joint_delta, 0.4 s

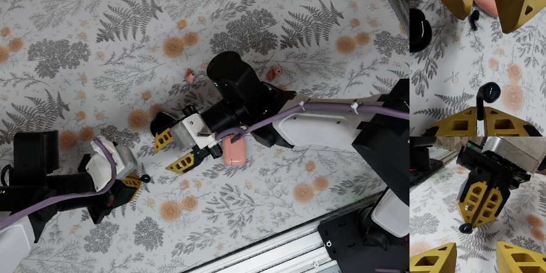R joints 28 107 44 28 -67 -42, 249 16 97, -18 96 -23, 96 22 16, 32. L joints -24 92 47 -29 46 44, 231 87 62, -9 -74 -67, -93 -19 33, 4. Camera 133 -6 762, 18 -8 -98, -36 -93 1

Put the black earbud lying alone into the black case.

R515507508531526518499 L522517516562595512496
